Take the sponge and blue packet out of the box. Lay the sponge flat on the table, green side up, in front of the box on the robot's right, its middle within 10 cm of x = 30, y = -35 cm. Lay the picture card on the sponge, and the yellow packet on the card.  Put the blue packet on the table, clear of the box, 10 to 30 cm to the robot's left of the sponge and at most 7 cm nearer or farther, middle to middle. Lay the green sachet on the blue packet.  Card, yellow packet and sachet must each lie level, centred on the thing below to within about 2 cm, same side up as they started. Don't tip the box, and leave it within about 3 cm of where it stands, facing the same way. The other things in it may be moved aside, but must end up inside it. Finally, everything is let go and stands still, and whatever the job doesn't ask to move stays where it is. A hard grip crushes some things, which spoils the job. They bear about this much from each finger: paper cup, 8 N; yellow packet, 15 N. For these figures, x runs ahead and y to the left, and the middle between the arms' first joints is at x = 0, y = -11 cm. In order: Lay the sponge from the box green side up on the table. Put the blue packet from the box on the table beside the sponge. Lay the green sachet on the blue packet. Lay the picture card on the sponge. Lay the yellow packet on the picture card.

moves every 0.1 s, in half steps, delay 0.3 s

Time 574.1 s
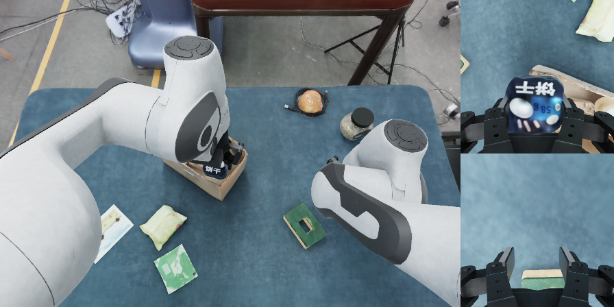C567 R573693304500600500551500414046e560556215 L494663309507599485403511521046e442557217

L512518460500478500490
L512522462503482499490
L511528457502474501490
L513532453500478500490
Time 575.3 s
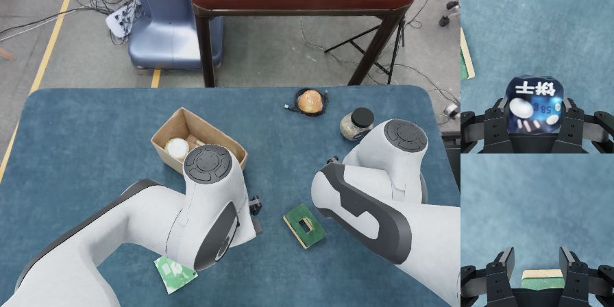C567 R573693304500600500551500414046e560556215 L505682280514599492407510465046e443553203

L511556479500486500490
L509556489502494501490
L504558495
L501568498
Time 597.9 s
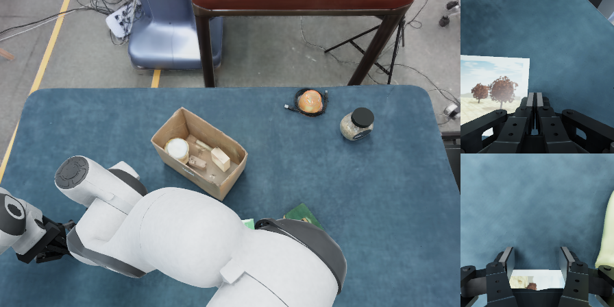C567 R425716296500600499575499434046e511592242 L394714266536588470438499422001e415563228

hold
hold
hold
hold
hold
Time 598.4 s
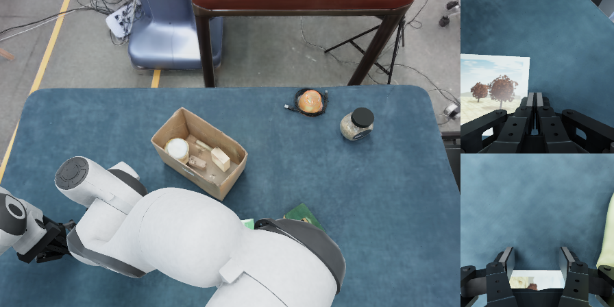C567 R425717296500600500575500434046e511593242 L394715266536588470438499422001e415563228

R496502498 L501500503
R496502498
R495502496 L502500505
R493502495 L504500506
R492502494 L506500507
R492500492 L504500502
R494502493 L506500502
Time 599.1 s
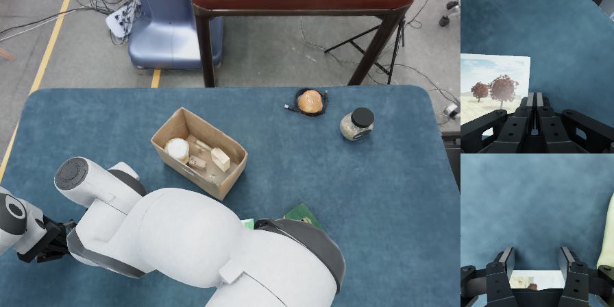C567 R425717296500600500575500434046e511593242 L394715267536588470438499422001e415563229

R495502491 L505500504
R495502491 L507500505
R493502491 L507500505
R493502491 L505500504
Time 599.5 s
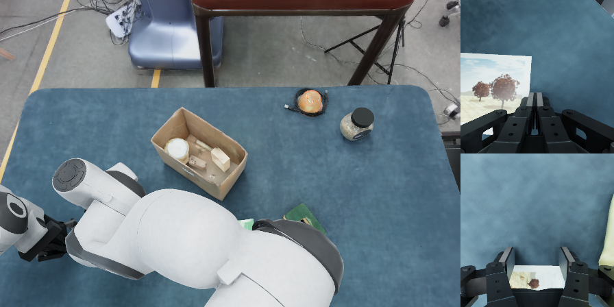C567 R424717295500600500575500434046e510593242 L395715267536589471438499422001e415563229

R495502491 L505500504
R495492491 L505492504
R495482491 L505482504
R495456491 L505456504
R496434490 L506434502
R496422488 L506422500
R497426486 L506424500
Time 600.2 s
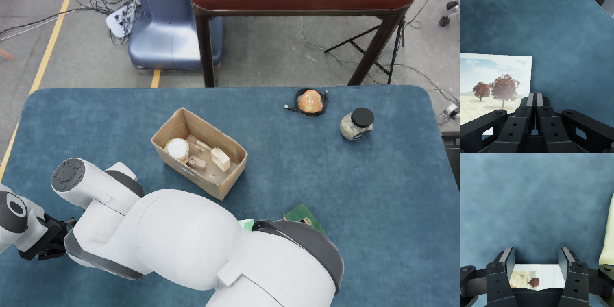C567 R423715296500600501575500434046e511592241 L395713268536589470438499422001e415562227

R497430486 L506428500
R496428488 L508428501
R496456488 L508456501
R496484488 L506484502
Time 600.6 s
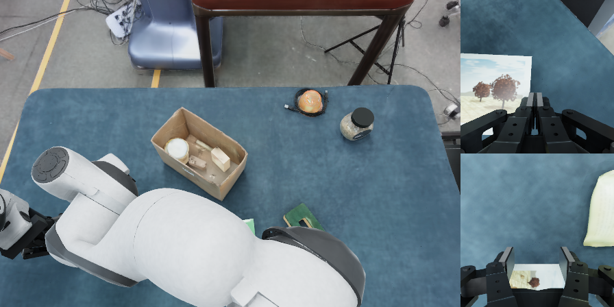C567 R423700296500600501575500434046e514585238 L395699268536589471438499422001e418557216

R496506490 L506506502
R495502491 L505502504
R495496491 L505496504
R495496491 L506496502
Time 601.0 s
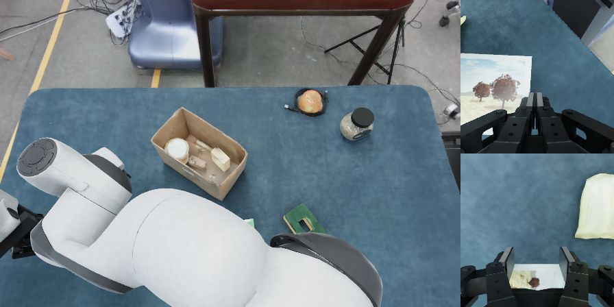C567 R424693295501600501575500434046e515581236 L395691267536588470438499422001e420555210

R496496490 L506498502
R496496490 L507498503
R525494487497508501500 L530496506501506498499
R555494482497514501500 L555494508501512498499
R576492479499516502500 L572494508500516500499
R544494483499508502500 L548496505500508500499
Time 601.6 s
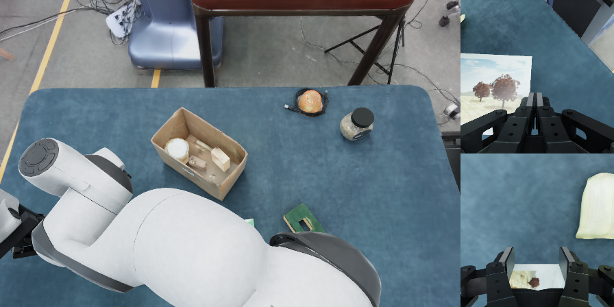C567 R424694295501600500574500433046e516581236 L395692268536588470437499422001e420555211

R536496482499510502500 L540496503500508500499
R545496480497514501500 L547496507500512500499
R571494480499516502500 L570494509500516500499
R544492483499508502500 L550496505500510500499
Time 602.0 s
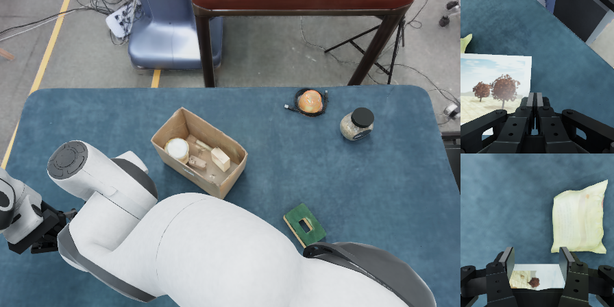C567 R436693294501600500568500427046e523574233 L405691269533588467430499428001e423554209

R536494482498508504500 L542498504500508500499
R545496480499512502500 L550498505500510500499
R569494479499516502500 L572496508500516500499
R543494485499510502500 L550496505500508500499
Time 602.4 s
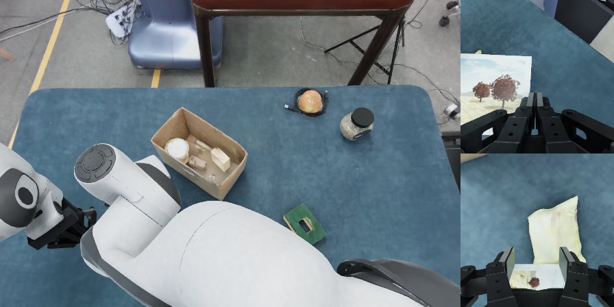C567 R448693292501600500561499421046e528568228 L415691270530588464424499435001e425554209

R533496483498510504500 L542498504501508498499
R544498483499512502500 L551498508501512498499
R571496480500516500500 L576498510500516500499
R540494486501510503500 L551498508500508500499
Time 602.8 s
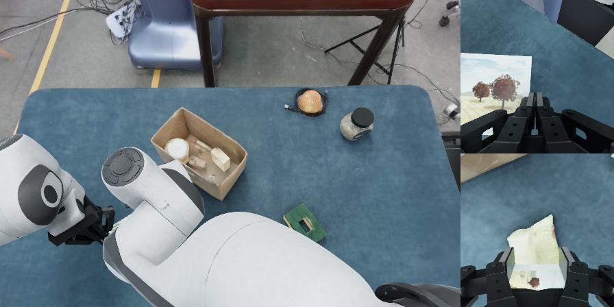C567 R459692290501600499554499416046e533564224 L424690271526588461419499442001e428553209

R530496484501510503500 L541498506500508500499
R542498483499512502500 L551498508501512498499
R569496481499516502500 L578498511500516500499
R570494483501516503500 L580500511500514500499
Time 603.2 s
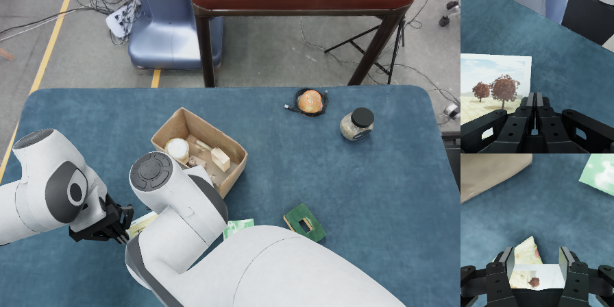C567 R471692288501600500546500411046e537560219 L434690272523588459414499450001e430554209

R560496481501516503500 L569500511500514500499
R559498483499516502500 L570500509500514500499
R563498485499516502500 L575500512500514500499
R563498485499514502500 L575500512498514499499
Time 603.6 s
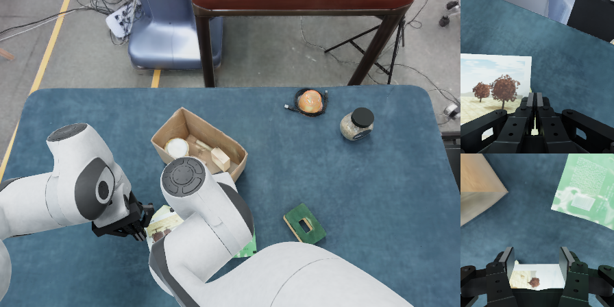C567 R484692285501600500536499407046e541557213 L446690274518588457408499460001e433554211

R559498483501514503500 L573500511498514499499
R558498485501516503500 L573500511498516499499
R560498486501516503500 L575500512500516500499
R557498487501514503500 L573500511500514500499
